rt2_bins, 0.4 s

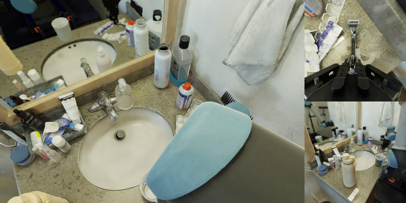R 327 -379 37, 15 -13 -98, -66 -75 0, 12. Camera 185 19 806, 45 -30 -84, -53 -85 2

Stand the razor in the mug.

0 123 156 183 147 149 130 254
